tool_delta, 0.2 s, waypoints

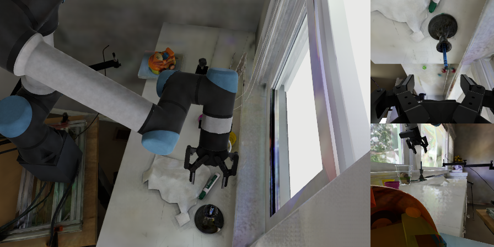R 62 724 260, -10 77 -63, 99 0 -15, 73. Camera 933, 0 85 52, 100 0 0

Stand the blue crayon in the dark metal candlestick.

R492492484500499500512
